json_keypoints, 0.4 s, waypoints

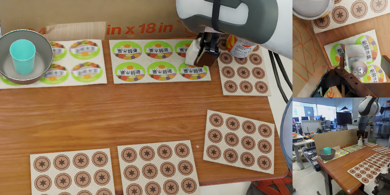R 662 -119 58, -2 1 -100, -97 24 2, 63. Camera 159 196 861, 43 -20 -88, -8 -98 19
{"arm": {"points": [664.6, -120.3, 177.6, 702.4, -128.9, 56.6, 621.6, -108.6, 58.7]}}

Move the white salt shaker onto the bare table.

{"arm": {"points": [674.1, -119.0, 165.3, 713.7, -129.1, 45.0, 632.9, -107.7, 45.6]}}
